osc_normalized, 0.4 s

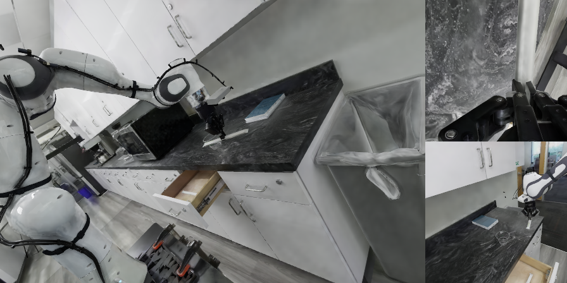R 586 -21 114, -2 -1 -100, -95 -30 2, 8. Camera 120 -692 382, 50 81 -30, 62 -58 -53

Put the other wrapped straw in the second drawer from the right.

[-0.126, 0.268, -0.057, -0.001, -0.004, -0.059, 0.83]
